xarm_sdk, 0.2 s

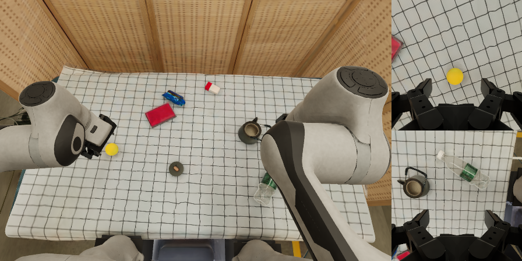R 325 -250 293, -2 0 -100, -100 -1 2, 85. L 368 300 178, 2 -2 -100, -92 38 -2, 74. Camera 140 -12 874, 38 0 -93, 3 -100 1
right.set_servo_cartesian([324.5, -249.7, 293.3, 178.9, 0.1, -89.3])
right.set_gripper_position(850)
left.set_servo_cartesian([367.6, 299.9, 177.6, -178.7, -0.7, -112.3])
left.set_gripper_position(738)

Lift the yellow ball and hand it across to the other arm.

left.set_servo_cartesian([377.5, 313.0, 134.2, -179.7, -0.1, -119.2])
left.set_gripper_position(740)
